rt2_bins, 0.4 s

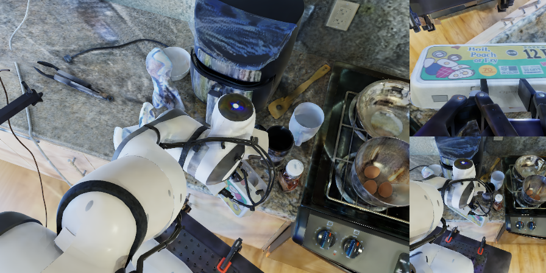R 320 18 111, -1 1 -100, 29 96 1, 41. Camera 9 -141 1040, 35 25 -90, 59 -81 0

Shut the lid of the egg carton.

0 152 121 114 127 123 128 136
